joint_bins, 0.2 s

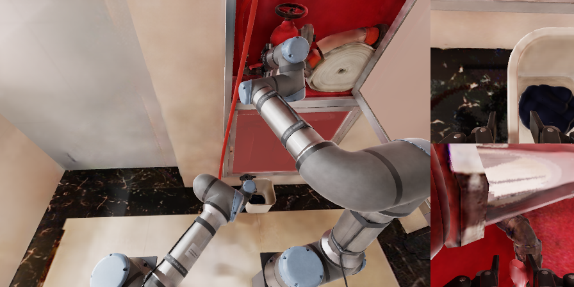R joints -76 -102 -88 -29 87 103, 758 -257 1050, 77 13 -63, -64 7 -77, 32. L joints -128 -184 -61 -9 98 -37, 547 -248 180, 31 -5 -95, 1 -100 6, 40. Camera -87 -44 1570, 62 0 -79, -3 -100 -2

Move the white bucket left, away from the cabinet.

128 129 127 128 128 128 92 128 128 128 128 128 128 0
